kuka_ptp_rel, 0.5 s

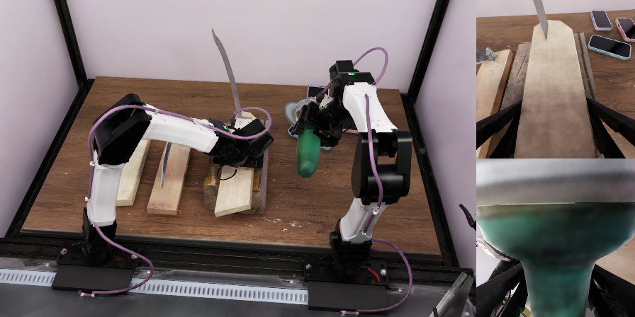R joints 7 77 71 -65 -26 19, 275 -197 205, 24 46 -85, -8 -87 -49, 63. L joints -62 107 73 -27 -39 -49, 297 -27 115, 74 -3 -67, -4 -100 0, 81. Camera -668 -92 1045, 71 5 -70, 8 -100 0

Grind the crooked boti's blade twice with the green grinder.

R: PTP_REL {A1 5.72, A2 -1.60, A3 -11.44, A4 12.74, A5 11.22, A6 -1.97}
R: GRIP(21.8)
L: GRIP(40.6)
